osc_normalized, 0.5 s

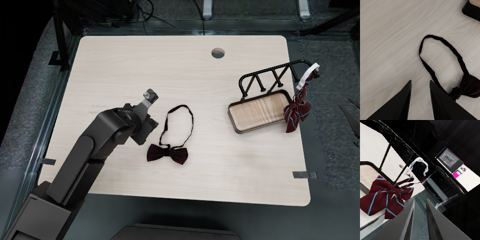R 537 -416 158, 83 55 -11, 48 -61 63, 20. L 506 82 66, 44 -32 -84, -64 -77 -4, 33. Camera 268 -65 666, 38 9 -92, 8 -99 -7

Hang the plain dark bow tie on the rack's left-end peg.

[0.007, -0.003, 0.012, 0.007, -0.005, -0.006, 0.57, 0.240, -0.157, -0.017, 0.013, 0.050, -0.223, 0.32]
